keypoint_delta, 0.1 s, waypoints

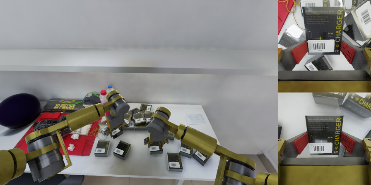R 92 758 426, -1 99 15, 100 0 7, 71. L -153 741 506, -9 99 12, 80 0 61, 71. Base. Camera 805, 0 63 78, 100 1 0

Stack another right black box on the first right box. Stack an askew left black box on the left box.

R508494494541501501458501496 L493500491471499475533499529 B500500500
